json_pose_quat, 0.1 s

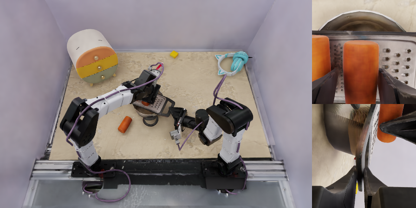R 285 -61 79, 40 89 -22, 9 20 98, 9. L 346 54 106, 55 -23 -80, -41 -91 -2, 53. Camera -161 18 974, 47 0 -88, 0 -100 0
{"right": {"position": [0.285, -0.061, 0.079], "rotation": [0.133, 0.164, 0.762, 0.612], "gripper": 0.009}, "left": {"position": [0.346, 0.054, 0.106], "rotation": [0.059, 0.927, -0.203, 0.309], "gripper": 0.053}}

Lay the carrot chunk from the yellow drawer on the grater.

{"right": {"position": [0.285, -0.062, 0.079], "gripper": 0.000}, "left": {"position": [0.343, 0.056, 0.138], "rotation": [0.057, 0.928, -0.204, 0.306], "gripper": 0.054}}
